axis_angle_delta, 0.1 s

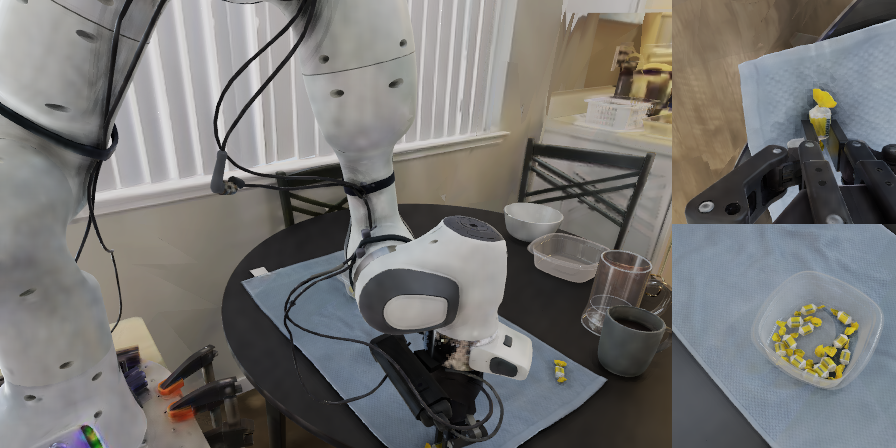R 426 -222 18, 0 -1 -100, 24 97 0, 14. Camera 25 -525 572, 52 76 -40, 83 -56 0

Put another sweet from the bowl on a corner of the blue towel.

position: 0.0 -0.1 -0.1; rotation: 0.56 0.29 0.77 0.6; gripper: 0.0
